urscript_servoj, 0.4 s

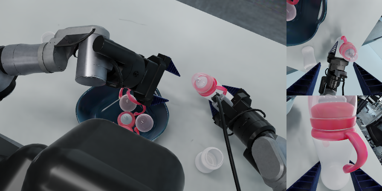R joints -36 -59 50 -90 82 -20 15, 476 -138 89, 50 67 -55, 86 -31 42, 60. L joints -49 51 -40 -120 64 64 -60, 389 -3 214, 31 -56 -77, 93 -1 37, 75. Camera 90 -62 1037, 28 14 -95, 44 -90 0
servoj([-0.6281, -1.0250, 0.8748, -1.5739, 1.4392, -0.3448, 0.2602]) # right
rq_move(106) # right
servoj([-0.8545, 0.8847, -0.6936, -2.0899, 1.1150, 1.1095, -1.0393]) # left
rq_move(70) # left

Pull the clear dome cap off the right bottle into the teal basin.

servoj([-0.5928, -0.9760, 0.7977, -1.5177, 1.3242, -0.4352, 0.0356]) # right
rq_move(206) # right
servoj([-0.8943, 0.8328, -0.7201, -2.0373, 1.0848, 1.1208, -1.0425]) # left
rq_move(67) # left
